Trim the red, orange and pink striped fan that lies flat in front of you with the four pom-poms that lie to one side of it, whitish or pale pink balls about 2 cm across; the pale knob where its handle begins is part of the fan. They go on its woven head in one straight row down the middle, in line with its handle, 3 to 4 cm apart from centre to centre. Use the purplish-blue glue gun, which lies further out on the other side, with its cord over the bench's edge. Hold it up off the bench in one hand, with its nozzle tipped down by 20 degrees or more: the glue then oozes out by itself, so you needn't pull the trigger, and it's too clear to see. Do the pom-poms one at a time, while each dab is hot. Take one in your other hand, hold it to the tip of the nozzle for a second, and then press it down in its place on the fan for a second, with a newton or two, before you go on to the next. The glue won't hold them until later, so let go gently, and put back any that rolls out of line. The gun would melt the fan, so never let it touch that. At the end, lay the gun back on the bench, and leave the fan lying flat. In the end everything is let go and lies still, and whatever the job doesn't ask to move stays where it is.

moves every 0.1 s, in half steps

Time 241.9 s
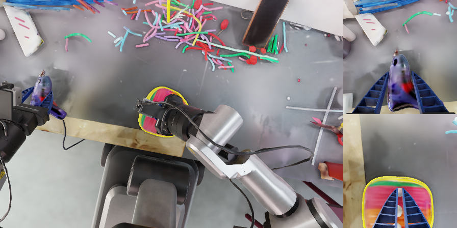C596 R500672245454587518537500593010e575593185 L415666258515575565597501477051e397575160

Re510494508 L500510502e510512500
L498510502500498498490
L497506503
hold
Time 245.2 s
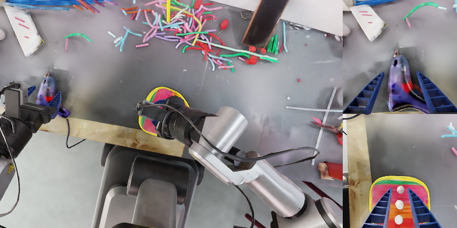C596 R501664243454587518537501593035e580592185 L415672258515574565597500478077e399577162

R536422494 L500456490500500500506
R550446485 L495440487
R559472479 L493436485
R556488477 L493444487
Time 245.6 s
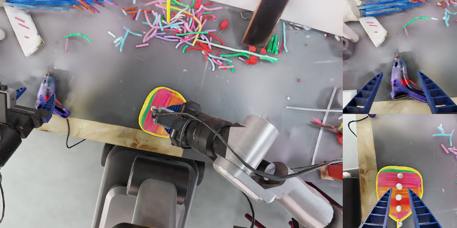C596 R511655239454587518538500593036e590588181 L415660257515574565597500478080e397571157

R557486479 L493444487
R557484479 L495442485
R555488481 L493444487e498470472
R531492491 L494470491e502484481
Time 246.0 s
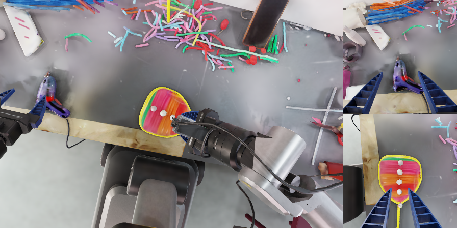C596 R522653234454587518538500593036e598584175 L414649255515574565597500477080e395565152

R525492494 L495490495
R525490492 L497500495
R527494494 L497502497
R521494495
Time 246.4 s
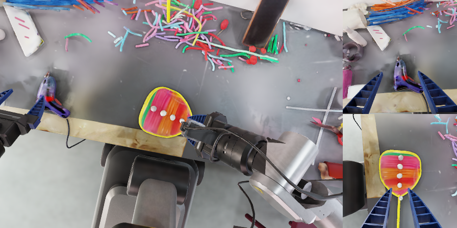C596 R527652232454587518538500593036e602581172 L414649254515574565597500477080e395565152

R518494496
R514494499
R510494500
R510496500
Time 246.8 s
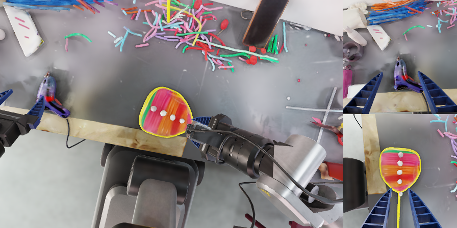C596 R529651231454587518538500593036e604580170 L414649254515574565597500478080e395565151

R510496500
R510496500
R509494502
R505496503
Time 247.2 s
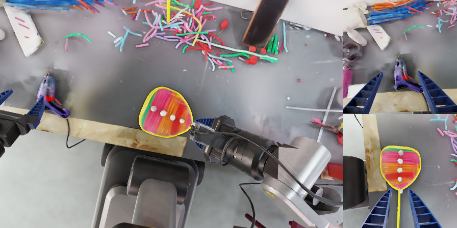C596 R531651230454587518538500593036e605579169 L414649254515574565597500478080e395565151

R501498504
R499498504
R499498504
R501498504
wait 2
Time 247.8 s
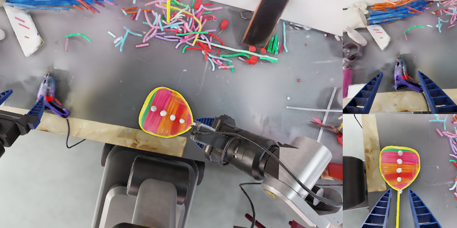C596 R531650231454587519538500593036e605578169 L414649254515574565597500478080e395565151

hold
hold
hold
hold
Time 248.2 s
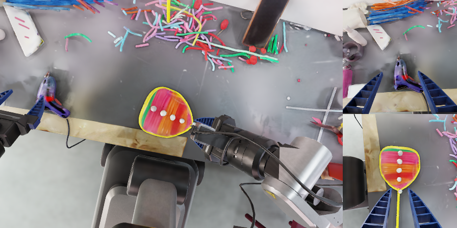C596 R531650231454587519538500593036e605578169 L414649254515574565597500478080e395565151

hold
hold
hold
hold
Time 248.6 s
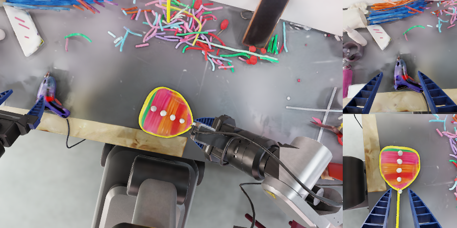C596 R531650231454587519538500593036e605578169 L414649254515574565597500478080e395565151

hold
hold
hold
hold
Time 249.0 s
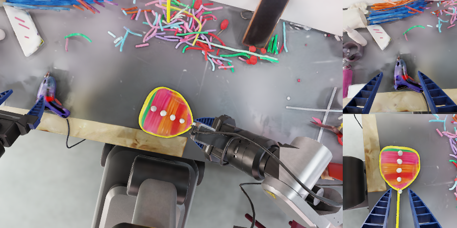C596 R531650231454587519538500593036e605578169 L414649254515574565597500478080e395565151

done
